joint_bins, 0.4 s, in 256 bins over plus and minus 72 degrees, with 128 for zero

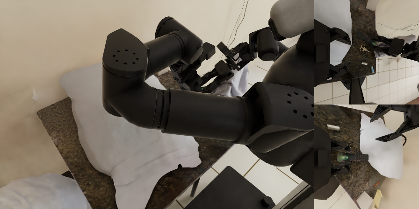R joints -12 -45 16 -142 -31 71 32, 387 -84 96, 34 64 -69, 88 -47 0, 36. L joints -112 49 -102 -132 83 59 -18, 321 45 159, -2 -41 -91, -100 3 0, 68. Camera -51 574 746, 54 -46 -70, -65 -76 0

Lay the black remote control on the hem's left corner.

108 117 156 130 137 110 152 0 128 128 128 128 128 128 128 189
